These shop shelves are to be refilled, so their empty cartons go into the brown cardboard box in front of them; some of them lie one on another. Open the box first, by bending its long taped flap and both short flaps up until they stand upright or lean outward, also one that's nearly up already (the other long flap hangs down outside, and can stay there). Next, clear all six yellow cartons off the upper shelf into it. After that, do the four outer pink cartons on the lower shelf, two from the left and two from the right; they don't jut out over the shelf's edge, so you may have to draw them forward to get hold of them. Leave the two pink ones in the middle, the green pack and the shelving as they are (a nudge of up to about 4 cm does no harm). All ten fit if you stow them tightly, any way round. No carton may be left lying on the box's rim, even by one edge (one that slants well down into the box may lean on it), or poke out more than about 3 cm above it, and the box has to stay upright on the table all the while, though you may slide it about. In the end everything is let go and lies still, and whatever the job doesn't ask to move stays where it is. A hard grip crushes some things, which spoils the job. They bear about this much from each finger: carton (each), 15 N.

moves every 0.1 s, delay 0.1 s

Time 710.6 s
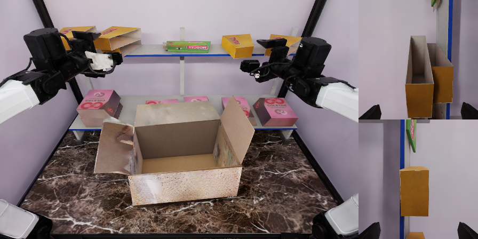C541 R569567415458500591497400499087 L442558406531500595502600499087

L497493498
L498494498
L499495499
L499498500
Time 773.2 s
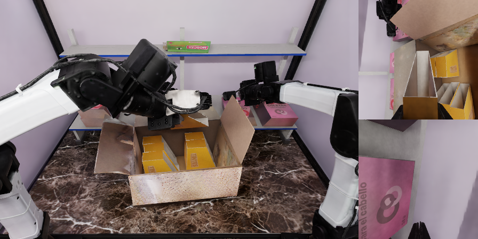C541 R570619429480557580484418555000 L506579345550565557507563422031

L516521479487497500500
L512517483488497500500
L511513484490497499500
L510513485491497500500
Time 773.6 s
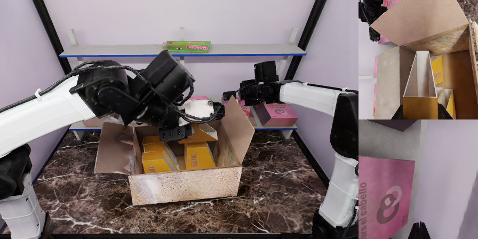C541 R570619429480557580484418555000 L513584338550571550508553416031

L508513487492497500500
L507511490493497500500
L505511491493498501500
L505509491494498501500
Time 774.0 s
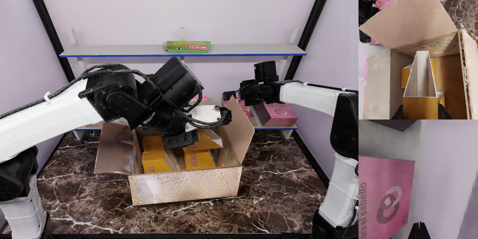C541 R570619429480557580484418555000 L516586335550573546509549413031

L505509491494498501500
L505510491494498501500
L503510493495498501500
L501508495496498501500
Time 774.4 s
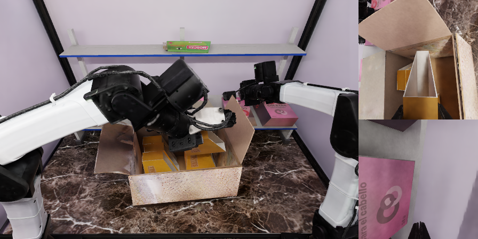C541 R570619429480557580484418555000 L518587333551574544510546412031

L499506497497498501500
L499506497497499501500
L499506497497499501500
L499506497497499501500
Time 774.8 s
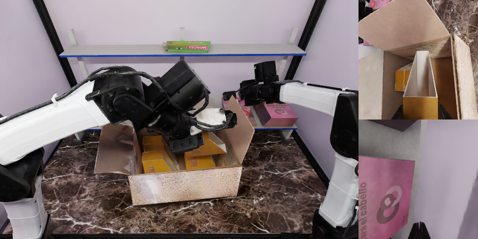C541 R570619429480557580484418555000 L519588332551575543510545411031

L499505498
L499505499
L500504499
L500503500
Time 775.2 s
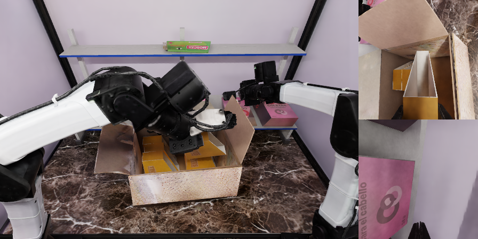C541 R570619429480557580484418555000 L518589332550576542511543410031

hold
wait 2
L502514506498499502500
L505528512495498504500
L505530513495498504500
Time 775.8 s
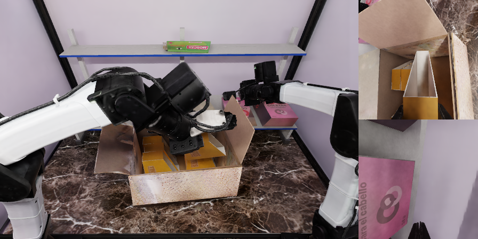C541 R570619429480557580484418555000 L519590331549577541510542410031

L507539517493497505500
L507541521493496504500
L506532519494497502500
L507535520493497503500
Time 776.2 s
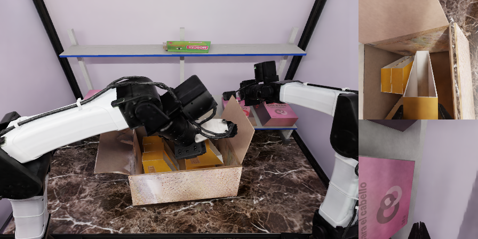C541 R570619429480557580484418555000 L520600335544582537509537407031

L508537520493497503500
L507531517494497502500
R500504515 L505529517494497502500
R499508529 L504525515495497501500
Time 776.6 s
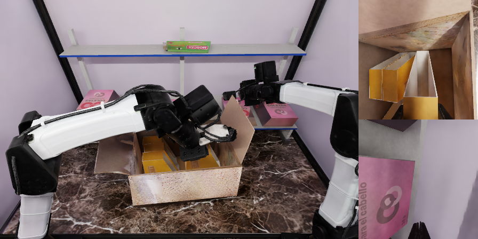C541 R570618429480557580484418554000 L522610339539586533510531406031

R498512542 L504526516495497501500
R501518533 L503522514496498501500
R504527529495500499500 L502525514496498501500
R504530527493500499500 L501525514495498501500
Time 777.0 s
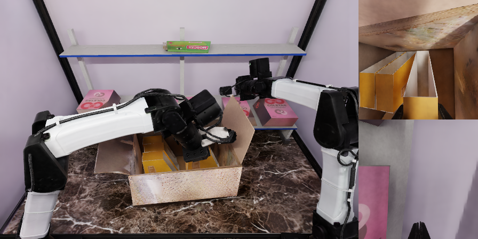C541 R568620440480555581484416552000 L524616342537588530512527405031

R502526526494499499500 L500523513496498501500
R502536515492499499500 L500524514496499500500
R503545501488499498500 L500524514496499500500
R503536485490499498500 L500525514496499500500
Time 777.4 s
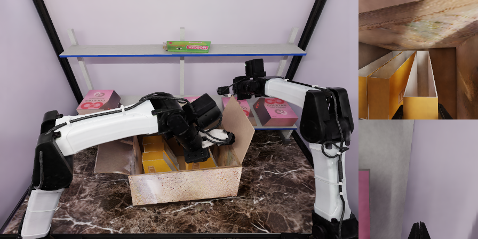C541 R568626448481557580484418555000 L524622345536589527512524404031

R502525474493499499500 L501524515496500499500
R502515465495499500500 L500520512497500500519
R502509457496499500500 L499514509498501500519
R502512454494499500500 L500507506500501500514
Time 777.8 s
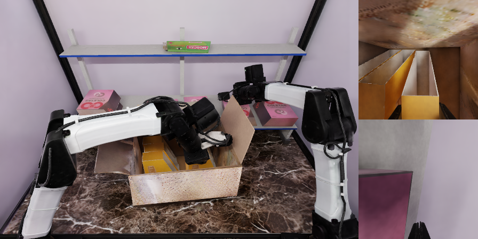C541 R569631443481560578483420557000 L524628347536590524514520403043

R500511456495499500500 L499505505
R498512455495499500500 L494496502
R496513454494500500500 L490488500
R496499461494500500500 L486479498
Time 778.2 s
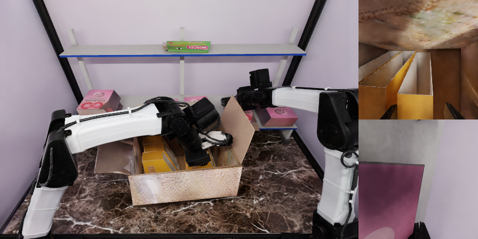C541 R570630433481560578483420557000 L525628348536590524514520403050

R497485469494500500500 L482471495
R499478476495500500500 L474464506502501501500
R501472480496501500500 L467458517504501500500
R500466483 L461454527507500500500
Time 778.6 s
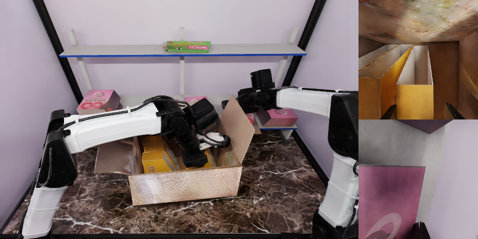C541 R569628425481563575481422560000 L521628347532592522513519403050

R499470487 L466457524507500500500
R512480495500503501500 L466460523507501501500
R527490502500506501500 L465464522508502502500
R539496509500508501500 L460464525508502503500
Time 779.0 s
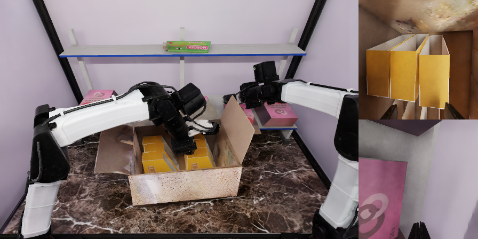C541 R570620423481563575481422560000 L513621354531592525514522403050

R536496509501507501500 L463465523508501502500
R537496511502507501500 L462465524509501503500
R534497513502506501500 L462465523509502503500
R538497516503506501500 L459464526510502504500
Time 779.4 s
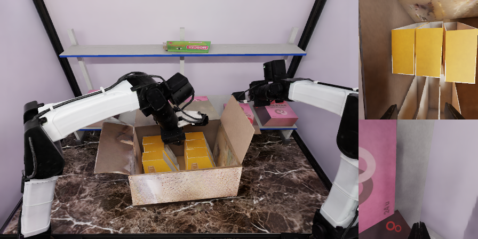C541 R581620426487562577487422561000 L504617362527592529513526404050

R532497516503505501500 L464466523509502502500
R532501517503504501500 L462464523510502502495
R531503517502504501500 L462465522510502502495
R535502520503504501500 L457465525511502503500
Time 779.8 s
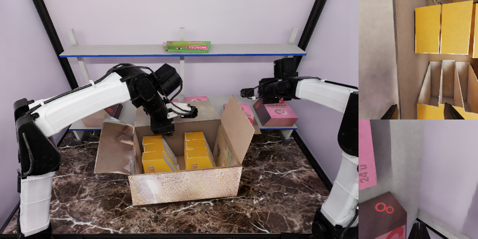C541 R592618430493561579491420560000 L496614369524591533512531406048

R531501517503504501500 L463469521509501503500
R530502519503503501500 L462472521510501504493
R527504522503503501500 L461475521510501505493
R530506527503503501500 L457474525512501505500
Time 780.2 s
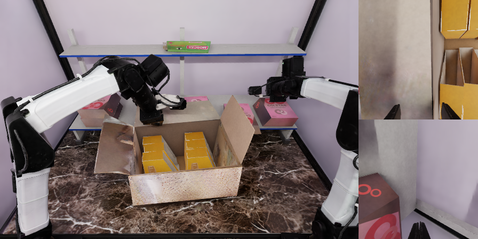C541 R603619434498559581495419559000 L487610377522590538511537408042

R526507522503503501500 L462475521511501504500
R516515520500501501500 L461477521511501504493
R505520519 L463480522512501504493
R499524523498498501500 L458483526512501504500
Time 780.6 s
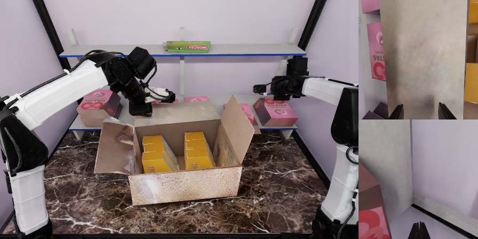C541 R611621441501558581498419558000 L477606384518588545510543411035

R499523518 L464484523511500504500
R499523511497499501500 L464481524512501503494
R498522503496499501500 L465481524514501504494
R498522501495499501500 L460482526514501504500
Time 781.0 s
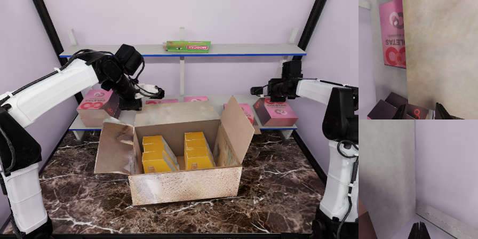C541 R611627445501560580498420560000 L468606391515585550510549413031

R498521501495499501500 L465481522513500503500
R498518494496499501500 L466480524514501503493
R498514486496499501500 L465482524514501504493
R498511479497499501500 L460484527515501505495
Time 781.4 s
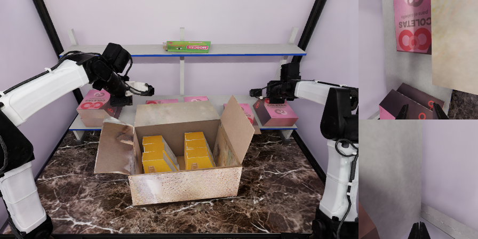C541 R611631446501562579498421562000 L457606398512581557509556418023

R498508479497499501500 L466483522513500504500
R498508474496499501500 L467483523514500504493
R499510473495499501500 L467482524514501504493
R499509470496499501500 L461483527515500504495
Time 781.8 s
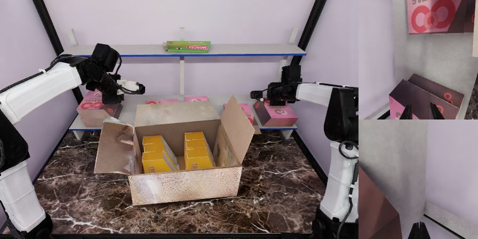C541 R611631442501561579498421561000 L447606406509577563507563423016

R499510473495499501500 L466483522513500504500
R499510473496499501500 L467483522514501504495
R499511473495499501500 L469482522515502504495
R500511469495499501500 L463483526516501504500
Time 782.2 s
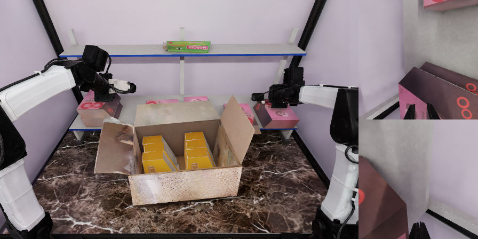C541 R610631437501561580497421561000 L437608413504572569506569428010

R500511473495499501500 L468482521514501503500
R500512472495499501500 L469481522515501504493
R500513472495499501500 L470483523515502504493
R501513468495499501500 L465486526515502505500
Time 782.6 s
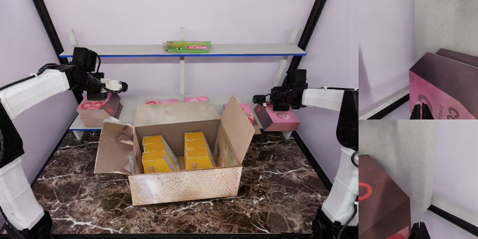C541 R610630432501560580497420560000 L427608420501566575504575434001

R501513472494499501500 L469486522513501504500
R501500474494499501500 L481487515510501503500
R501486477494499501500 L495492508507503502500
R501473475495499501500 L501497504504503501500
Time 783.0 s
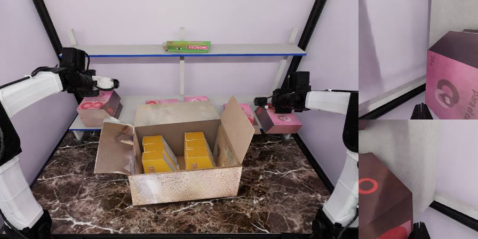C541 R610630427501561579497421561000 L418605426498558582502582442000

R501460476496499501500 L501499502502502501500
R502461469500498502518 L500498501
R504470460503496502518 L499498501
R504486457503495503516 L499498501
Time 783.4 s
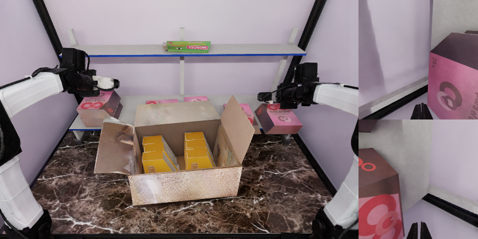C541 R610619422500561579497421561010 L418605426499557582501582443000

R503498453502494503520
R501500456504493503519
R499501463504493502512 L498499499
R499496462507493502519 L498499499
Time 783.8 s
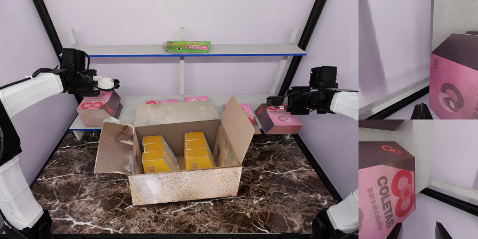C541 R612616408497559581497419559036 L419605427500556583500583444000

R499492462510492502519 L498498499
R499497468508493502512 L498497499
R499499466509492503520 L499497499
R497500467511491503519 L499497499
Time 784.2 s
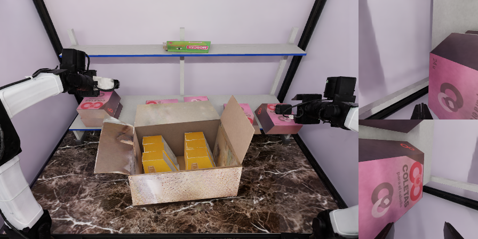C541 R614614397493553585496415553058 L418605427500556583500583444000

R497512464512490503528 L500497499
R497514467513489503517 L500497499
R495512477513489502510 L500498499
R494512485513489502500 L500498499
